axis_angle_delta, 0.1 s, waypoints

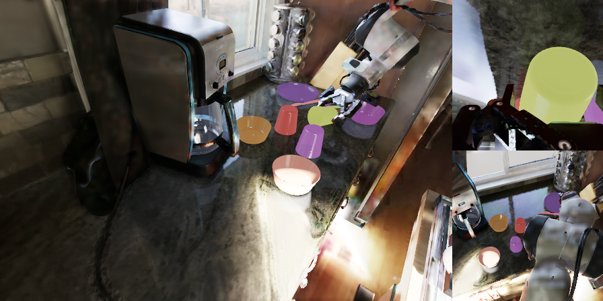R 480 -267 33, 33 62 -72, -88 47 0, 88. Camera 263 537 442, 51 -61 -61, -75 -66 2

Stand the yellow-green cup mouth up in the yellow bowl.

position: 0.2 0.3 0.0; rotation: -0.88 0.48 -0.01 15.1; gripper: 8.8
